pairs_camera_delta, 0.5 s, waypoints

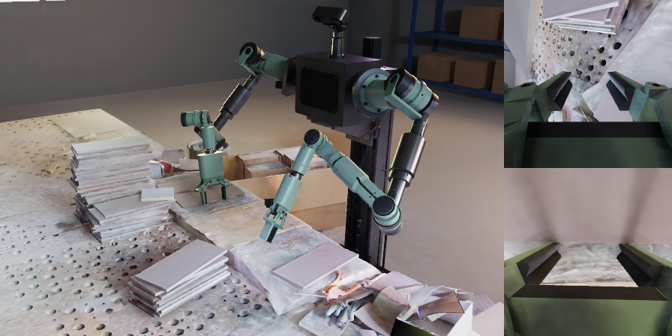R -145 133 2125, 9 98 19, 87 -17 46, 75. L 44 206 1600, -43 90 -12, 28 26 93, 49. Camera 908, 0 -94 -34

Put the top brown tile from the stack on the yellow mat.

R: position x=+2 y=-76 z=-31 rotation rx=-0.3 ry=-0.3 rz=-0.1 grip=-1 | L: position x=-72 y=-5 z=+64 rotation rx=-18.0 ry=+25.9 rz=+14.5 grip=-14
